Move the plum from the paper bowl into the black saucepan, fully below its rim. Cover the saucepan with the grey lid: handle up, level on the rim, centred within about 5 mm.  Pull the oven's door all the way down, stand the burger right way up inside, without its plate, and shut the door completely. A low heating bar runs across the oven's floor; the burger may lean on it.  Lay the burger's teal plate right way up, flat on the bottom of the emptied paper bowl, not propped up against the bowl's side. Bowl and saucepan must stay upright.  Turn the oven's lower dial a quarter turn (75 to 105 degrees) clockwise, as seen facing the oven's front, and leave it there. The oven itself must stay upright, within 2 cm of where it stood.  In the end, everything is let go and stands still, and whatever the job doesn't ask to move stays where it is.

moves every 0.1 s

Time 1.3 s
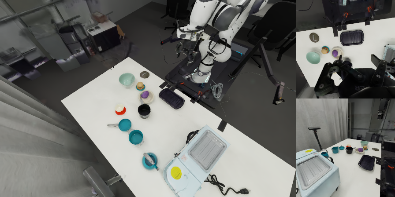C558 R558635404495600501565504424088e656573477

R497509488496496500460
R495517475493492500460
R493525464489488500460
R495522470491490500469
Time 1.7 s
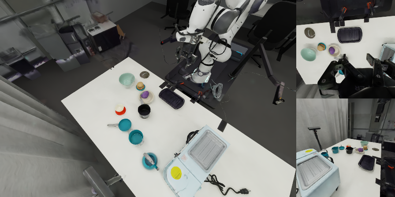C558 R557639398494600495570501428062e654573477

R494523469490489499478
R493523466489488500487
R492525461487486500500
R494520470490489500500
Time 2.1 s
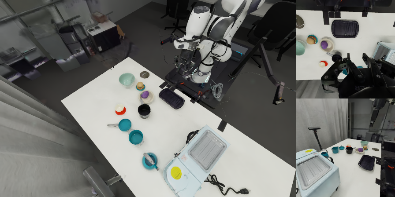C558 R555646389494599485577495436044e650572477

R494521469490489499500
R493522466489488500500
R492525460488486500500
R494520469491489500500
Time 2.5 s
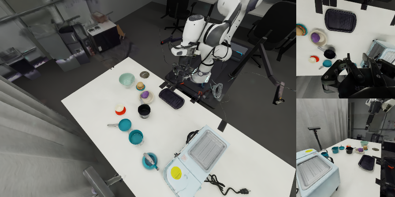C558 R554653379497597475583489446044e644570475

R493522468491488500500
R492522465489488500500
R491525460487486500500
R492520470490489500500
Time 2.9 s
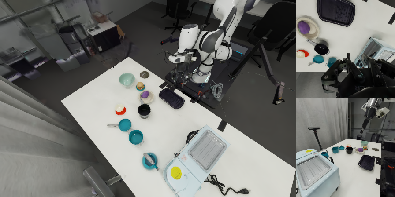C558 R553658371500594466588484456044e639569472

R491522469491489501500
R490522466490488501500
R490524460488487501500
R490519469491490501500
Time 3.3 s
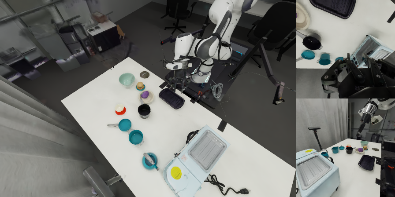C558 R552666361505590456593479469044e631568465

R487521467491489502500
R485520463490488502500
R484522458488486502500
R484518467492490503500
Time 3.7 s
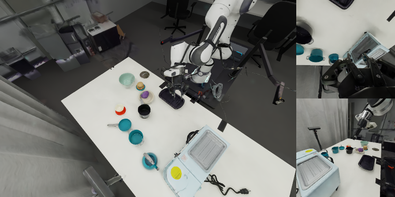C558 R551673352511584448595476482044e624568457

R482520465492490503500
R483521461491489503500
R483523456488487503500
R485519466492489502500
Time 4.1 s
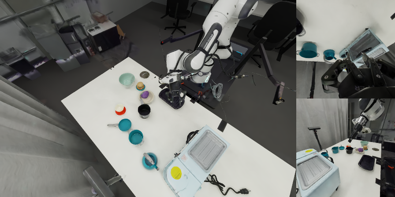C558 R549679343515579441597476493044e620569445

R484521465492488502500
R484521461490487502500
R484522456488486502500
R484519465491489502500
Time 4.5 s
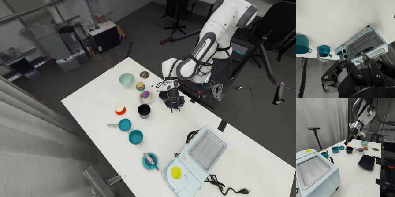C558 R548685333522574436597477506044e615573431

R483521465491489502500
R484522462489487502500
R484523456487486502500
R485519465490489502500
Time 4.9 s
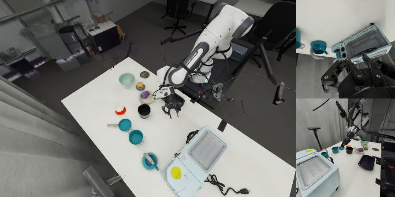C558 R545691324528568432596479519044e610579419

R485522463490489501500
R486523460489488501500
R486524455487486501500
R486519464489489501500
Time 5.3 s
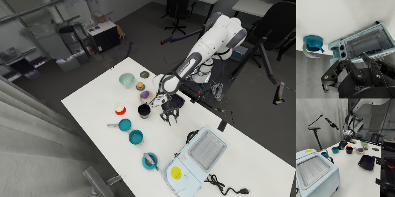C558 R544697316535562430594481529044e605586411

R485522463489488501500
R485522460488488501500
R485523455486486501500
R487518464489489501500
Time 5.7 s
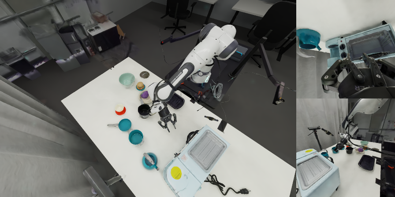C558 R542705306543555429589485542044e597598403

R486521463488489501500
R486522460487488501500
R486523455485486501500
R487518463488489501500
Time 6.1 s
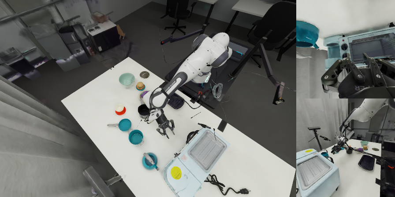C558 R541710298550549429585489551044e591608398

R486521462488488501500
R486521460487487501500
R485522455485486501500
R487518464487489500500
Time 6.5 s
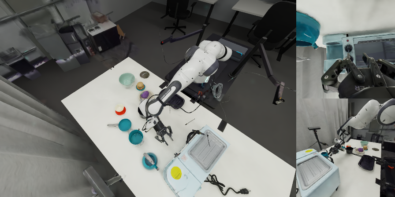C558 R539718287558542430579495562044e583626395

R498518467491492500500
R507515469494495500500
R511508471495497500500
R513504472496498500500
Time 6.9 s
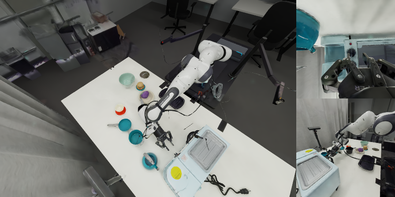C558 R541723281562538431575498566044e581639393

R510503475
R507504477
R505504480
R503503482
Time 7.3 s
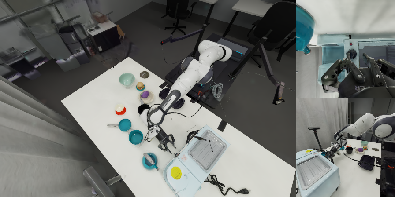C558 R545725276562538432574499567044e582642392

R502503484
R501502484
R501502485
R501502485
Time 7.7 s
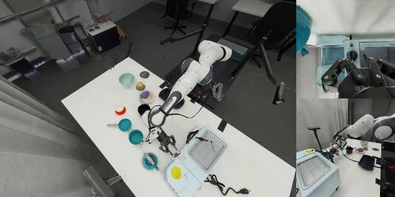C558 R547726274562538432574499567044e582644391

R501501486
R499500488
R498499489
R497498491
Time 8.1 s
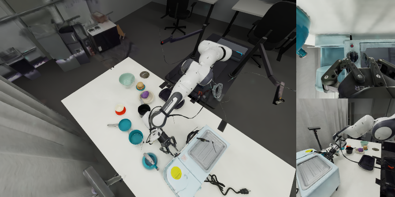C558 R548727273562538432574499567044e583645391

R496498491
R496498492
R496498492
R497499493
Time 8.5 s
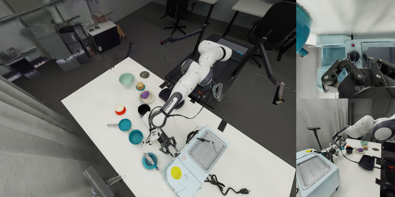C558 R547727272562538431575500567044e583645391

R498499495
R499500498
hold
hold
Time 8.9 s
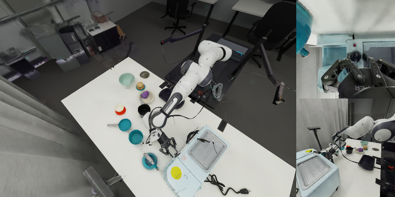C558 R547727270562537431575500566044e583647391

hold
hold
R500497501500500500460
R499495501500500500460
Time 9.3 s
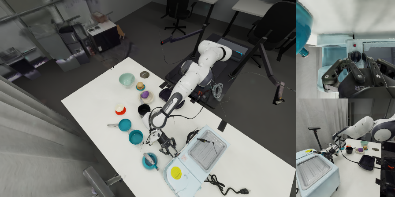C558 R547727270561537431575500566036e583647391

R500495501500500500460
R500495501500500500469
R500495501510505489478
R501496501519511478487
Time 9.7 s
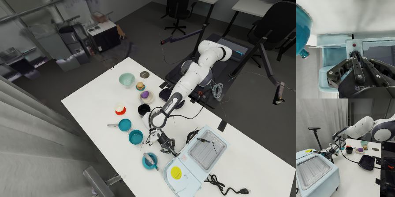C558 R547727271562537431576493564009e582647391

R500496500526516470492
R499496499530518467492
R499496499531519465492
R499496498532520465492
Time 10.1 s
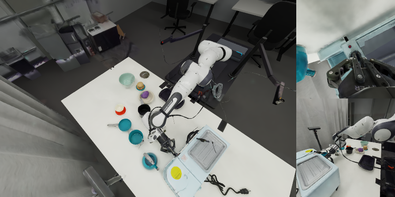C558 R547726271563537431577456547009e582647391

R498496497532521465492
R498497497533521465492
R498497496533521465491
R497498496533521465491
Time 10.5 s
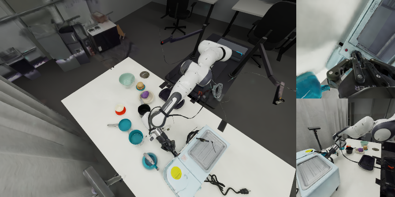C558 R548726272563536432556417508010e582647391

R497498496534521465491
R497499495534521465491
R497500495525516476491
R497500496515510487491
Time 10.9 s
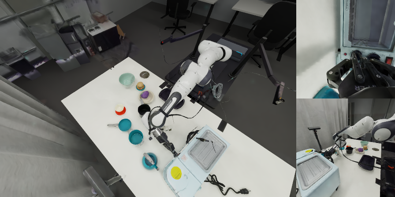C558 R548725271564535431525406476010e582647392

R497501496508506495491
R497501496505504499491
R497501496503503501491
R497501496503503501491
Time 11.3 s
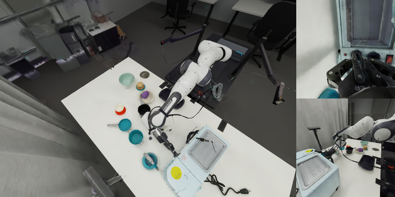C558 R548725271564535431521406472010e582647392

R497501496503503502491
R497501496503503502491
R490497504502502502535
R483492513502502502535
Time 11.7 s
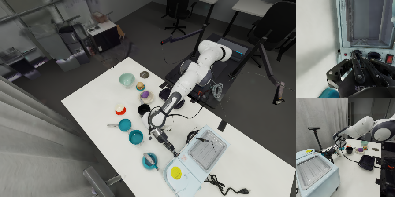C558 R547725271563536431521407471015e581646392

R481484524503502502533
R486476535503500502525
R507466546504499503516
R530458554505498504508
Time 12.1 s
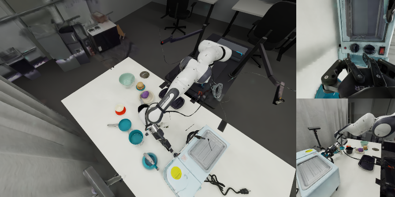C558 R540720277560537429522407470044e580639394

R549452561506497505500
R548462552506497505500
R554464557507497505500
R557466563507498506500
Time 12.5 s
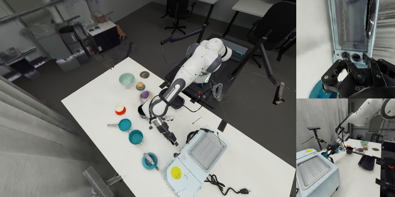C558 R547709284560541431526409468044e585619396

R547475555505498505500
R549469558505498505500
R550475549504498505500
R551481542504498505500
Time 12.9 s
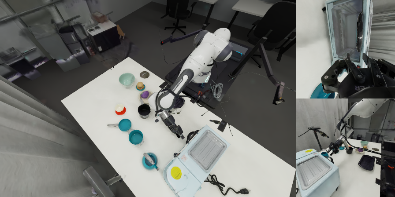C558 R558701294558546433529411464044e593601402

R549487534504498505500
R540493528503498504500
R533499521502498503500
R526503516502498503500
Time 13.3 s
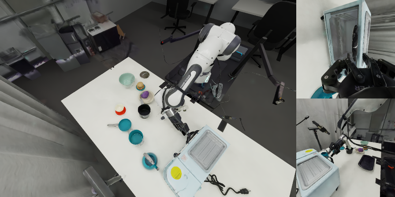C558 R566699297557549434531413462044e599594404

R521506512501498502500
R519505509
R518504508
R517505506
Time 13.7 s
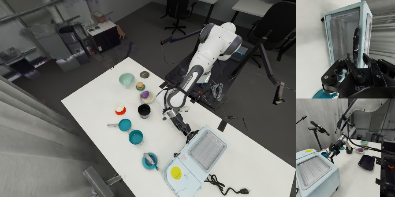C558 R569700297558550435532413462044e600594404

R517505505
R516506505
R514506506
R512505508
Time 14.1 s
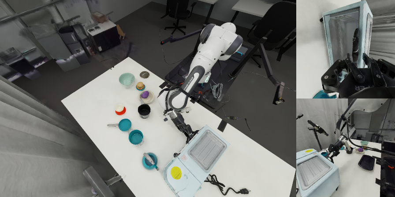C558 R571701295558550435532413462044e600594404

R510504509
R509504510
R509503510
R509503510
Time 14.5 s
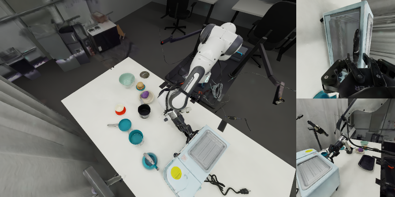C558 R571702296558550435532413462044e601594403

R509502509
R507499507
R504496504
R502494502
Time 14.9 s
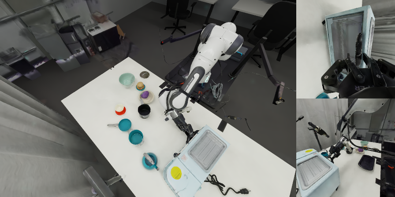C558 R573703297558550436533413462044e601594404

R500494501
R500497501
hold
R499502501
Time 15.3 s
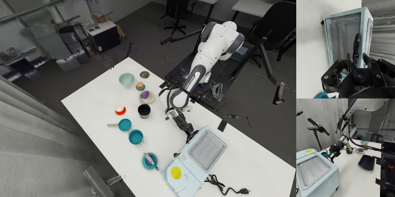C558 R573701298558550435533413463044e602592405

R499503500
R499502499
R499502499
R499502499
R499501499
R499502499
R499501499
R499501499
R499501499
R499501499
R499501499
R499501499500500500460
R499501499500500500460
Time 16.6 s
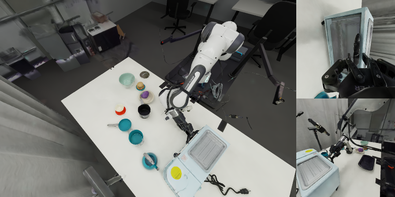C558 R573702298557550435533413462036e602592405

R500501499500500500460
R500501499500500500469
R499501498500500500478
R499501499500500500479
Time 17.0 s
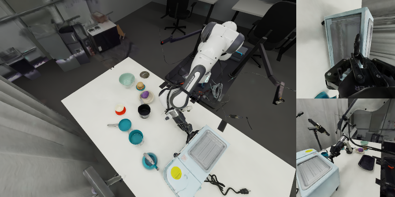C558 R573702298557550435533413462021e601593405

R499501499500500500479
R499501499500500500479
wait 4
R493503505499500499490
R488506512498500498490
R479512522496500497490
R471518532495500496490
R471519531496500497490
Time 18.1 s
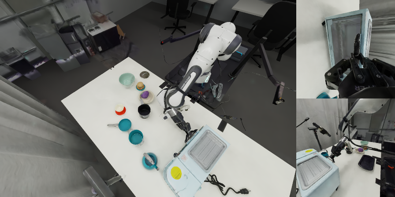C558 R570703301560545434530411465022e599594405

R468525534496501498490
R471528532496501498490
R474528529497501498490
R480524522
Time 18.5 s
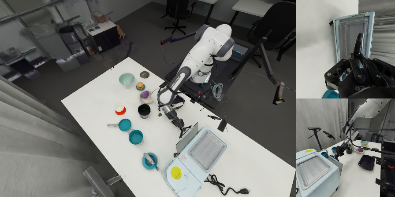C558 R563708309561541432526409469023e593598405

R484523518498500499490
R488520513
R490519511498500499490
R491518510
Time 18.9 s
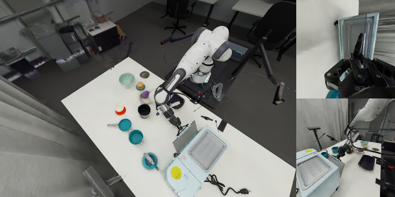C558 R561712312562539431525408471023e589601405

R492517509
R493516508499500499490
R493515507
R494514507
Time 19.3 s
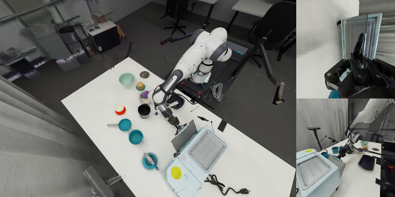C558 R558715314562537431525407472023e587604405

R495513506499500499490
R496510504
R497507503
R499505501
